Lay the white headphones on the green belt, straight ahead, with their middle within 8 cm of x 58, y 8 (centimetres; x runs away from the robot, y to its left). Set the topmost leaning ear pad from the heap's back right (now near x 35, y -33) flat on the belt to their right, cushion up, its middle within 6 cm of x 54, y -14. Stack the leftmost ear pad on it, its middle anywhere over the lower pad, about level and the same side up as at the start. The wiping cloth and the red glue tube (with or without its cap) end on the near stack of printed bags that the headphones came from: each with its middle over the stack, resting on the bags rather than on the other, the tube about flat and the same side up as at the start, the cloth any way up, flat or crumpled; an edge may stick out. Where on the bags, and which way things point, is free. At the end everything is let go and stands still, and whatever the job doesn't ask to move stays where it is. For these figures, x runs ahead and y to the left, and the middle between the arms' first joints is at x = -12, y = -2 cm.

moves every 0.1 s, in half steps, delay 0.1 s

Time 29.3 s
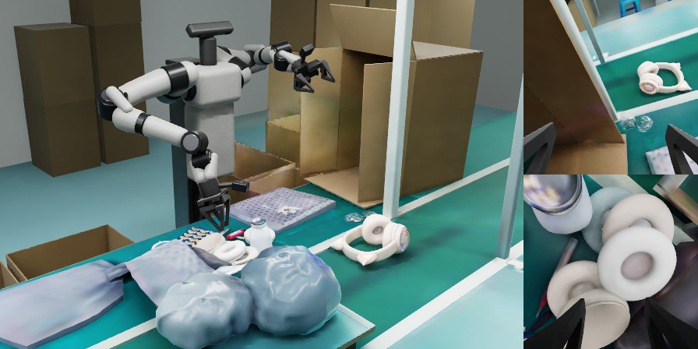C520 R475678630532592478480484403048e393598675 L554599748559536428419528448089e488594855

R518552492
R518544495
R513536498
R508534500
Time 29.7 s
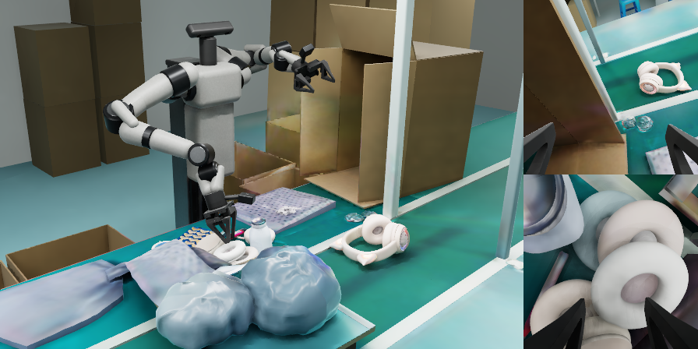C520 R478687627531592476479482404048e397608674 L554599748559536428419528448089e488594855

R507524501
R504518504
R504510504500498500460
R502508504500498500460
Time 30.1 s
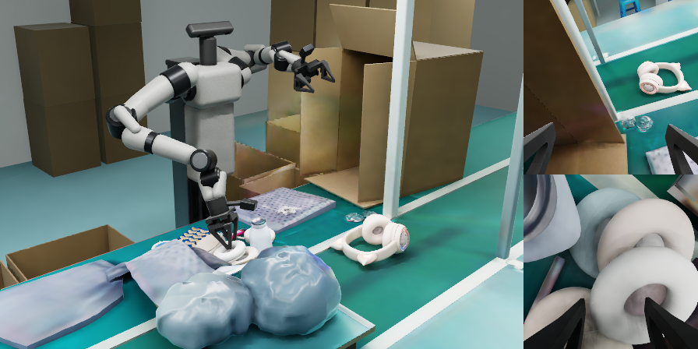C520 R479689627531592477479483404041e398610674 L554599748559536428419528448089e488594855

R499506504500498500466
R497504500499500501478
R499504501499500501478
R499502501499500501478
